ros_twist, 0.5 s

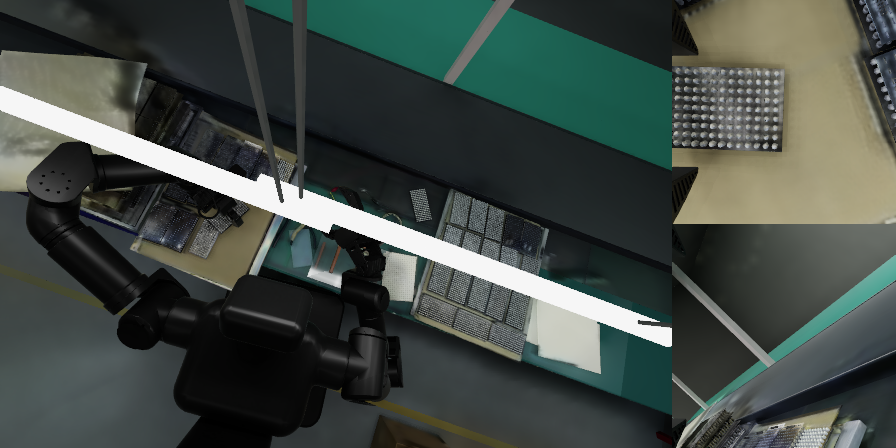R 420 -53 265, 72 68 -14, -56 44 -71, 108. L 310 260 72, -9 6 -99, -45 -89 -1, 82. Camera 131 -57 1177, 22 -5 -97, 24 -96 11

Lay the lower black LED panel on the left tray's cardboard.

right_twist: {linear: {x: 0.000, y: 0.000, z: 0.000}, angular: {x: 0.00, y: 0.00, z: 0.00}}
right_gripper: {position: 0.108}
left_twist: {linear: {x: 0.011, y: 0.002, z: -0.032}, angular: {x: 0.01, y: 0.03, z: -0.05}}
left_gripper: {position: 0.086}
